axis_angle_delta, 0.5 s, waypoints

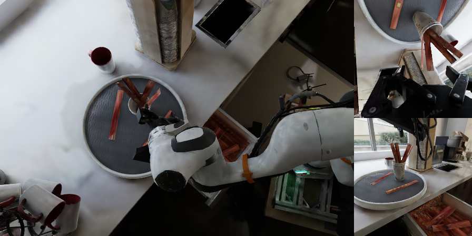R 643 45 273, 30 -64 -71, 93 5 36, 85. Camera 524 262 1131, 6 -23 -97, -97 -26 0

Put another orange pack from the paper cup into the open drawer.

position: 3.9 -5.4 -8.4; rotation: 0.46 -0.55 0.70 1.5
